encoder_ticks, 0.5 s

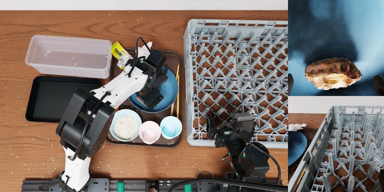R joints 4 0 8 -25 -5 1, 221 -224 169, 95 13 -30, 13 -99 -4, 98. L joints -34 118 83 -51 2 11, 332 25 48, 6 -5 -100, -72 -70 0, 87. Camera 16 29 913, 34 0 -94, 0 -100 0
2095,2048,2137,1761,1987,2065,98,1657,3390,2993,1468,2069,2174,87

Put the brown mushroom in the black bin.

2095,2048,2137,1761,1987,2065,98,1656,3406,2957,1510,2068,2173,87
